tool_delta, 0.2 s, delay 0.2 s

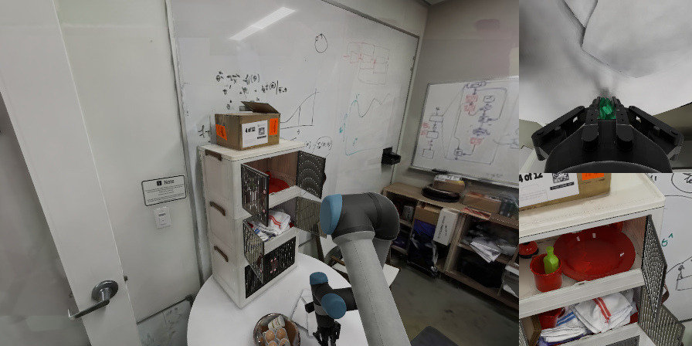R 285 967 600, 15 92 -35, 92 0 39, 23. Camera 1009, 0 31 95, 100 1 0

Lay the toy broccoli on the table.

R505501505499501499530
